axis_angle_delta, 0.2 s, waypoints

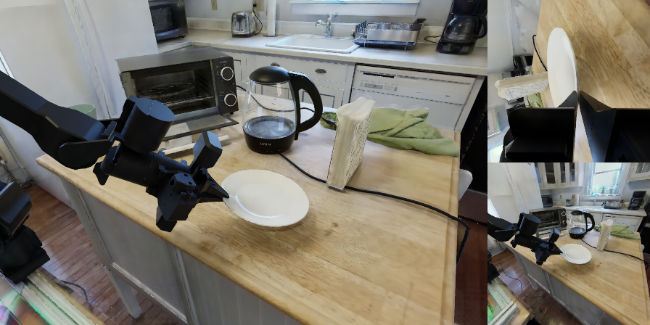R 245 -295 83, 56 -59 -58, -40 42 -81, 1. Camera -66 -533 408, 71 44 -55, 50 -86 -3

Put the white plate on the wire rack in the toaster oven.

position: 2.0 2.5 0.7; rotation: -0.09 -0.16 0.98 5.9; gripper: 0.0
